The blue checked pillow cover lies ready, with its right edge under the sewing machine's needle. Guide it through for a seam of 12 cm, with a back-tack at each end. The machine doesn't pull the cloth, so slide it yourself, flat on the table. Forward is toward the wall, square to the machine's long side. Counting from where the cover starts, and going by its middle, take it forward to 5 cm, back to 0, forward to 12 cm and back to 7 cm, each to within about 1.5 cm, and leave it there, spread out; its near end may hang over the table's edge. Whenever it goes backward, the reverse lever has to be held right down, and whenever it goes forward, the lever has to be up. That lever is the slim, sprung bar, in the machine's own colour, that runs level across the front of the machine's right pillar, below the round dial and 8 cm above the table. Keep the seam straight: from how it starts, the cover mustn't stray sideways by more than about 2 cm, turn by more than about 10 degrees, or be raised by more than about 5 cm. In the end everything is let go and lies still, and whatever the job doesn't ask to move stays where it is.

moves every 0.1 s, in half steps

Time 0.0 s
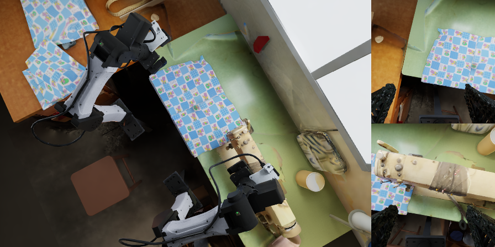C585 R556697223534590529562502422094 L473696329537588528563498423094

R500504482502502494460 L516516486502502496500
R500508464506504490460 L530532472504504492500
R500512446508506484460 L544544458508504488500
R496502442512504474460 L548534458514500482500
R496490468512498476460 L536506478516496480500
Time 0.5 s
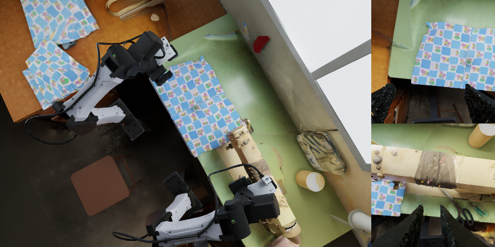C585 R556702213539588527555501417017 L479707320539589524557497418094

R502494472514496476474 L540506486516494478500
R510502468514496474491 L546514486516494478500
R508510464512498478500 L544520480514496480500
R508508464514496472500 L548522476516496478500
R514506466514494468500 L550520480516494476500
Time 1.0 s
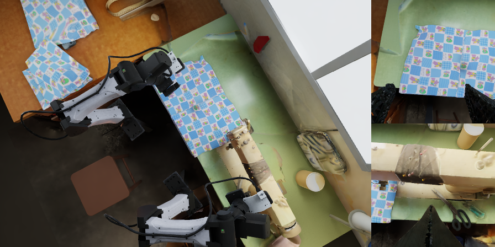C585 R557706203549582529550500413000 L487716313545585527555498416094

R514514458514496466500 L554524476516496474500
R518514462514496464500 L558524478516494474500
R522514464514494462500 L560524480516494472500
R524514464514492460500 L562524478516494470500
R522502480510490466500 L548506492514492472500
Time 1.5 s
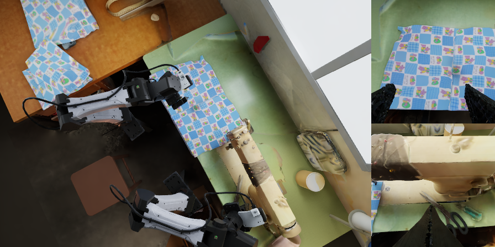C585 R558716190562573530542502409000 L496729304551581529550500414094

R524502484510490464500 L552504494514492470500
R526506482508490462500 L558506492514494468500
R524518468510496462500 L562526482514496470500
R522506478508494466500 L552516488512496476500
R524504482506492464500 L556518492510494476500
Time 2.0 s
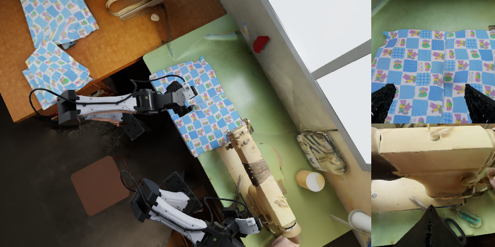C585 R561724182571563531538503408000 L503738299558574532548500412094

R528508482506494462500 L560522492512494472500
R526520474508498462500 L562534486512496474500
R528524474508498462500 L564542484512498474500
R532522474508498460500 L570534490512498470500
R532514480506498464500 L562520496510496468500
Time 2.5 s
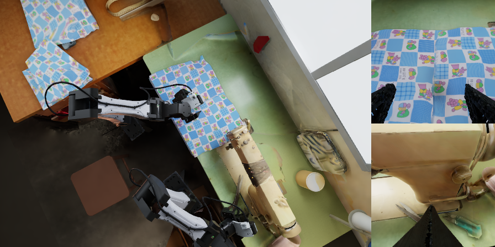C585 R564735176581550531535503406000 L512752294563569534546503411094

R530508486506498466500 L558516498508496468500
R528498488504498468500 L556506502508496470500
R524500490506500470500 L552508502508498472500
R518494494504498476500 L540500502508498476500
R516490496504498478500 L534496504506498480500
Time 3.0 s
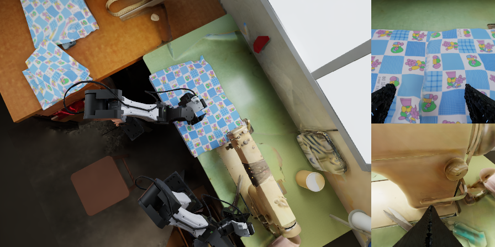C585 R567741174587540530532502405000 L518760293569563536546500411094

R516486498502498480500 L530492506506498482500
R510494500504498484500 L526496506506498486500
R508496502504498486500 L522500506506498490500
R508494504504496488500 L518502508506498490500
R506494504504496488500 L516502508506498492500
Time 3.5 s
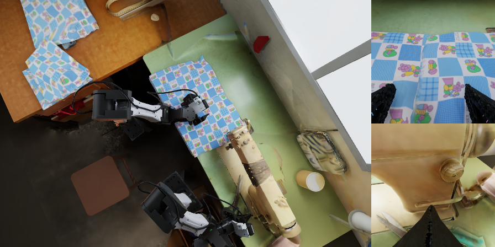C585 R569743173589535529531501405000 L522762293572560536545499411094

R506496504504496488500 L516502508506498492500
R504496506504496490500 L514500508506498492500
R502492506504496492500 L510496508506498494500
R502488506502496492500 L508492508506498494500
R500490508502496494500 L506490508506498494500
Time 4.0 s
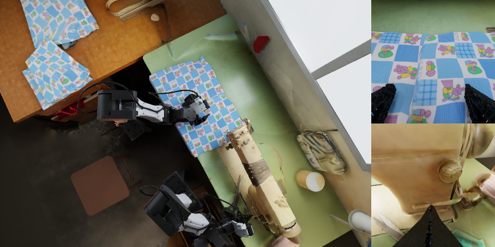C585 R570743172590532529530500405000 L523763293573559536545499411094

R500492508504494494500 L504490508506498494500
R498494508504494496500 L504492506506498496500
R498494508504496496500 L502494508504498498500
R498496506 L502496506
L502496504
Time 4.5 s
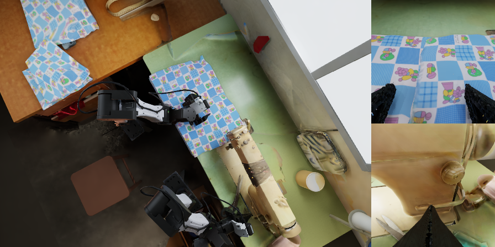C585 R570743173590530531532502405000 L524763294573557537545500411094

hold
hold
hold
hold
R510500502 L502512500
R518500504 L502522500
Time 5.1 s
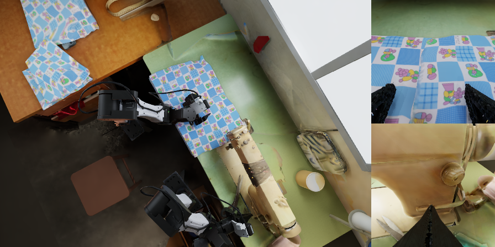C585 R570742173591529531532502405000 L524763294573557537546500411094

R524502502 L502526500
R522506500 L500518500
R522504494496504502500 L502512500500498496500
R524500492496506502500 L500518498
R528500494496506502500 L498524500
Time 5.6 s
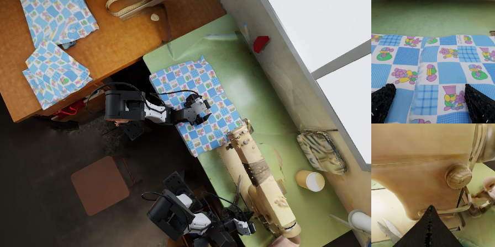C585 R572743176590529534534504406000 L526765295574554539547500412094

R530498492496506500500 L494530500
R530494490494506500500 L492534498498500506500
R526492486494508498500 L490532494496502508500
R524488484492508498500 L488530494496502510500
R520490484494508498500 L486530494496502512500
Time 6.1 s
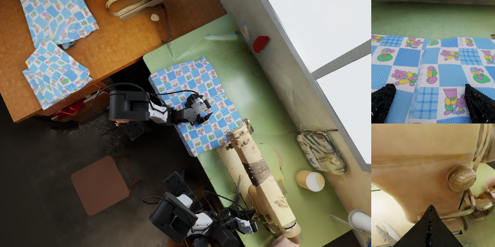C585 R574744176590529534534504406000 L527766295575551541548499412094

R518492484494506498500 L486530492496502512500
R516492486494506498500 L486530494496502512500
R516492486494504500500 L486530494496502512500
R514492488494504500500 L486530494496502512500
R508496492 L486528494496502512500
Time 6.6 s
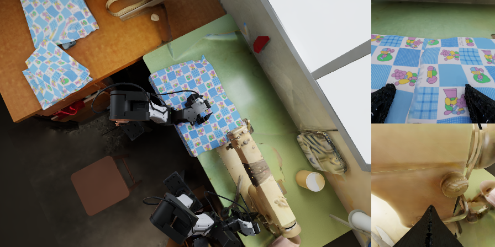C585 R576742175591528531532501405000 L527766296575552541548499412094

R500506498 L486528494496502510500
R498510502 L486524496496502510500
R496510502 L486522496496502510500
R496508504 L486522496496502510500
R498506502 L488522494496502510500
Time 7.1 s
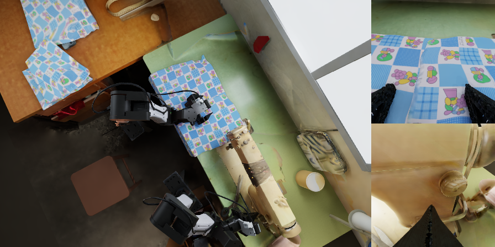C585 R576743174591530530531501405000 L527766296575552541548499412094

R498504502 L488522496496502510500
L488520496498502508500
L488520496498502508500
L488520494498502508500
L488520496498502508500
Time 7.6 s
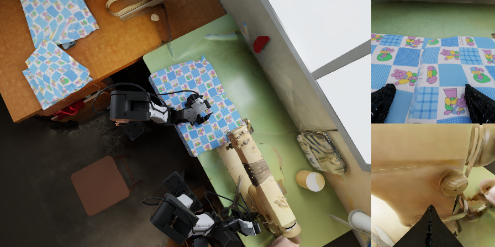C585 R576743174590530530531501405000 L527766295575552541548499412094

L488520496498502508500
L488520498498502508500
L488520496498502508500
L488520496498502508500
L488520496498502508500
L488520496498502508500
L490544498498502508500
L492568498498502508500
L498566502498502508500
L502556500496504512500
L502556500492506518500
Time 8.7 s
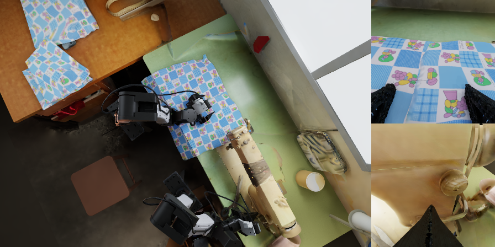C585 R576743174590530530531501405000 L529766297578545544550498413094

L504558502492508522500
L506560504492508522500
L504562504490508524500
L504566504490508526500
L504566504490510526500
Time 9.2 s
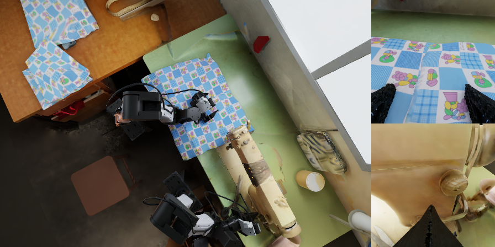C585 R576743174590530530531501405000 L534766299578544545551498414094

L504566506490510526500
L502566504490510526500
L502550504490510526500
L502532504490508526500
L502524504490508526500
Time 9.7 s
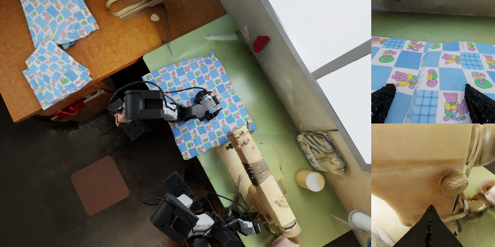C585 R576743174590530530531501405000 L538766301577546544550499413094

L502516504490508524500
L498516504492506520500
L496516502494506514500
L494516502494504512500
L494516502496504510500
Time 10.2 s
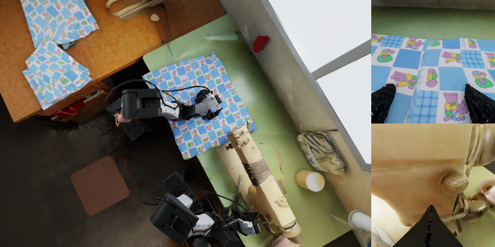C585 R576743175590530530531501405000 L539767301575551541548500412094

L494514502496504510500
L494514502496504510500
L494514502496504510500
L494514502496504510500
L494514502496504510500
L494514502496504510500
L494514502496504508500
L494514502496504508500
L494514502496504508500
R500520502 L494514502496504508500
R500542502 L494514502496504508500
R502556502 L494514502496504508500
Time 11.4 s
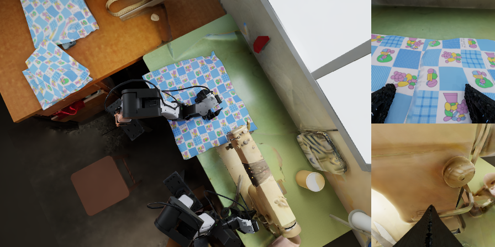C585 R576748175590531531532503405000 L539767301575551541548500412094

R508544500498500494500 L494514502496504508500
R506536500 L494514502496504508500
R504534500 L494514502496504508500
R504532498502506502500 L494514502496504508500
R504536500504506504500 L494514502496504508500
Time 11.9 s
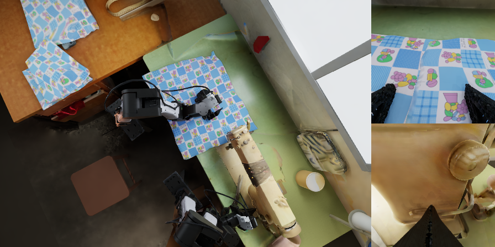C585 R578753176591527533535498406000 L539767301575552541548500412094

R504532498504506506500 L494514502496504508500
R502530500506506508500 L494514502496504508500
R502532500506508510500 L494514502496504508500
R504536500506508510500 L494514502496504508500
R502528500506508512500 L494514502496504508500
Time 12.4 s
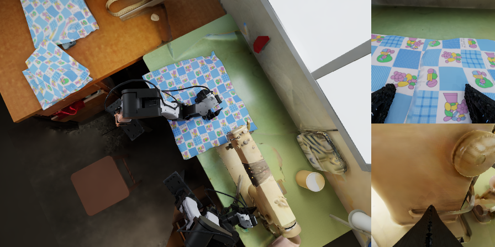C585 R579755177591525533535496406000 L539767301575552541548500412094

R500518498506508512500 L494514502496504508500
R498520498508508514500 L494514502496504508500
R496522498508508514500 L494514502496504508500
R496522498508506514500 L494514502496504510500
R496522498508506514500 L494514502496504508500
R496522498508506516500 L494514502496504508500
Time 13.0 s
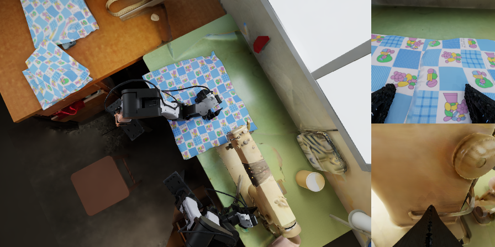C585 R579755177591524533535495406000 L539767301575552541548500412094

R496522496508506516500 L494514502496504508500
R496522496508506514500 L494514502496504508500
R496524496508506514500 L494514502496504508500
R496522496506506512500 L494514502496504508500
R496522496506504510500 L494514502496504508500
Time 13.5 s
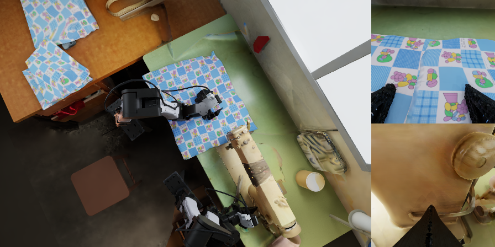C585 R579755177591526532534497406000 L539767301575552541548500412094

R494520496504504510500 L494514502496504508500
R494518496504504508500 L494514502496504508500
R494518496504504508500 L494514502496502508500
R494518496504504508500 L494514502496504508500
R494518496502504508500 L494514502496504508500
R494518496502504508500 L494514502496504510500
R494518496502504508500 L494514502496504508500
R494518496502504508500 L494514502496502508500
R494518496502504508500 L494514502496502508500
R494518496502504508500 L494514502496502510500
R494518496502504508500 L486512496496502508500
R494518496502504508500 L476510492496502508500
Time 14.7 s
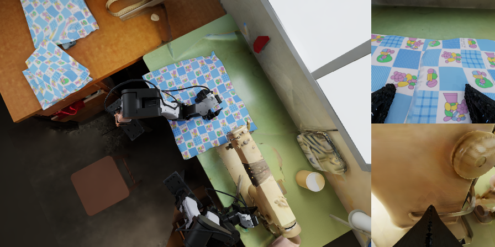C585 R580755177591526532534498406000 L539767301575552541548500412094

R494518496502504508500 L458512482496502508500
R494518496502504508500 L444512476496502508500
R494518496502504508500 L448508480498502508500
R494518496502504508500 L452510480498500506500
R494518496502504508500 L458510482498498506500
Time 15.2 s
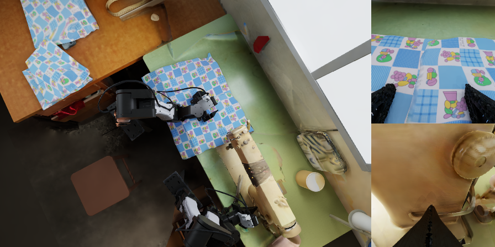C585 R580755177591526532534498406000 L533766298576552539547499411094

R494518496502504508500 L458508484500498506500
R494518496502504508500 L460508486500498506500
R494518496502504508500 L462510488500498506500
R494518496502504508500 L470508492500496506500
R494518496502504508500 L470508494500496506500
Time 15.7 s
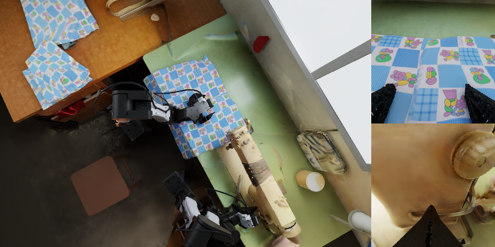C585 R580755177591526532534498406000 L529766296576553539546499411094

R494518496502504508500 L470508492500496506500
R494518496502504508500 L466508492500498506500
R494518496502504508500 L468508492500498506500
R494518496502504508500 L474508496
R494518496502504508500 L480508498
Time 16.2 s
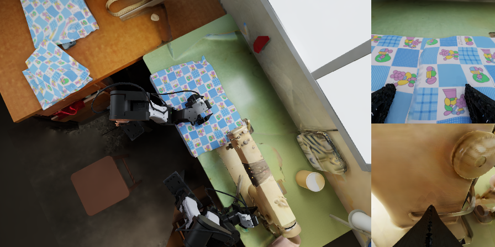C585 R580755177591526532534498406000 L527766295576553539546499411094

R494518496502504508500 L482508500
R494518496502504508500 L482508500
R494518496502504508500 L482508500
R494518496502504508500 L482508500
R494518496502504508500 L482508500
R494518496502504508500 L482508500
R494518496502504508500 L482508500
R494518496502504508500 L482506500
R494518496502504508500 L482508500
R494518496502504508500 L482508500
R494518496502504508500 L482508500
R494488496502504508500 L482508500
R494458496502504508500 L482508500
R494458498502502506500 L482508500
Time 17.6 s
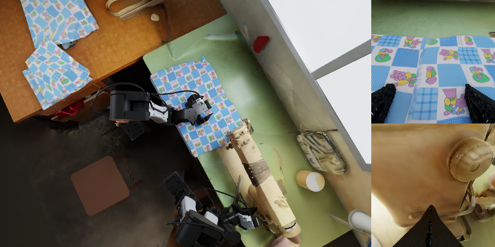C585 R579751176591528530532500405000 L527766295576553539546499411094

R492448498 L482508500
R488448496 L482508500
R484448494 L482506500
R480454494 L482506500
R492458494494494492500 L482508500
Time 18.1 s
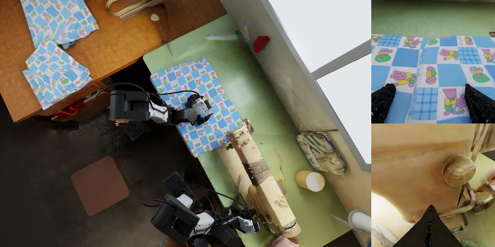C585 R575747176589535529528508404000 L527766295576553539546499411094

R504452496490492484500 L482508500
R510450500488490480500 L482508500
R514450498488490476500 L482508500
R514450498486490476500 L484536500
R514448498486490476500 L486564502
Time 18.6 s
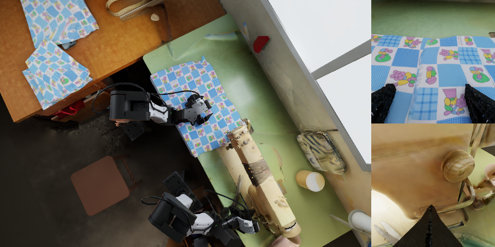C585 R575747175588537529527510404000 L527766295576553539546499411094

R514450498488490476500 L494560506
R514452498488492476500 L502552508498500508500
R514458498490494480500 L502556506494504518500
R512466498490496484500 L504556510492504520500
R510474496492498488500 L508558512492504522500
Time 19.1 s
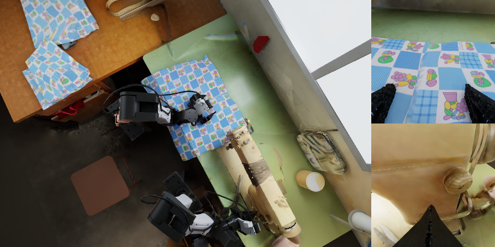C585 R576742176590531531532504405000 L531766297578545544549498413094

R506486496496500492500 L506562510492506524500
R502496498 L504566510490508526500
L502566508490508526500
R498508498 L504566508490508526500
R498510500 L504566508490508526500
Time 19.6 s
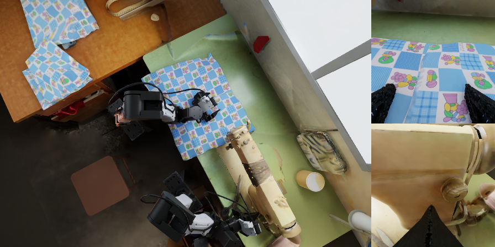C585 R577740175591528531533500405000 L536766300578544544550498413094

R496510500 L514556514490508526500
R496510500 L524546520490508526500
R496510500 L540544528490508526500
R496510500 L548544532492508524500
R498510502 L538544524494506522500
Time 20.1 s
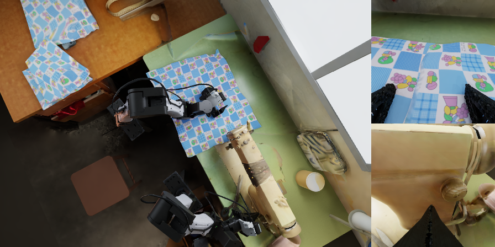C585 R577740175591528531532500405000 L546766305577548543549498413094

R496514502 L530540520494506520500
R496518500 L524538518494506518500
R496522500 L524534518494506516500
R498518500 L520532516496506514500
R498512500 L514532514496506514500
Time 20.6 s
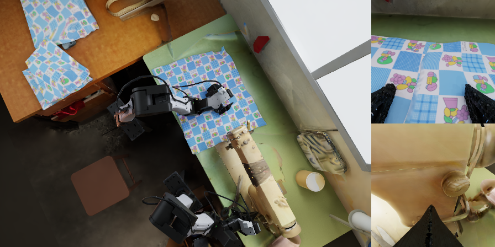C585 R576743175590529531532502405000 L552767308575551542549499413094

R500506500 L512528512496506512500
R500504500 L510526512496506512500
R500504500 L510522512498506510500
R498504500 L512520512498504510500
R498504502 L514518514498504508500
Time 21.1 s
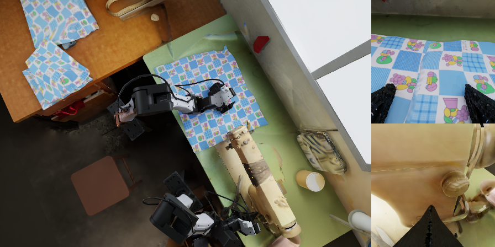C585 R576743175591529531532501405000 L555767309575553541548499413094

R498504502 L512518514498504508500
L506518510498504506500
L504518508500504506500
L502516508500504506500
L502516508500504506500
L502516508
L502516508
L502516508
L502516508
L502516508
L502516508
L502516508
L502516508
L502516508
R502522500 L502516508
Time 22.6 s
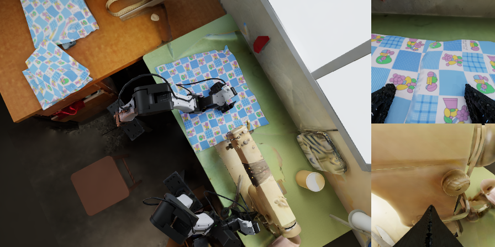C585 R576743175591529531532501405000 L556767310574554540548499412094

R502544500 L502516508
R504558500 L502516508
R508544498496500496500 L502516508
R506534498 L502516508
R506536502 L502516508
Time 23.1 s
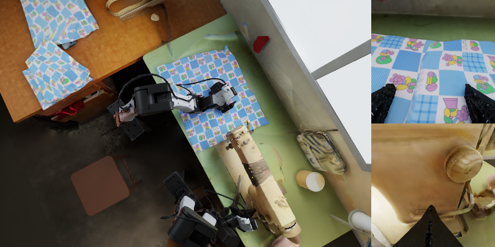C585 R577751175590527533534501406000 L556767310574554540548499412094

R506538502 L502516508
R506544504500504506500 L502516508
R502538502502506508500 L502516508
R502536502502506510500 L502516508
R502538502502506510500 L502516508
